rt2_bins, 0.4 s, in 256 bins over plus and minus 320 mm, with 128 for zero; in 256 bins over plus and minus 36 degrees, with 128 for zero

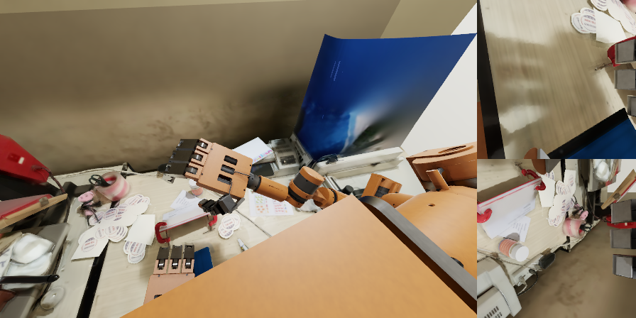R 373 -13 328, 25 25 -94, -96 -4 -27, 88, tips -131 -41 141, -191 -138 125, -170 -170 123, -143 -195 110. L 183 126 88, -8 23 -97, 89 45 3, 99, tips -129 43 141, -203 166 111, -165 185 118, -136 209 109. Base. Head -25 48. Camera 83 -25 783, 59 -27 -76, -42 -91 0

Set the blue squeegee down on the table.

0 128 128 128 128 128 128 61 128 128 128 128 128 128 128 128 128 128 128 128 99 125 120 142 138 114 48 128 128 128 128 128 128 128 128 128 128 128 128 128 128 128 128 128
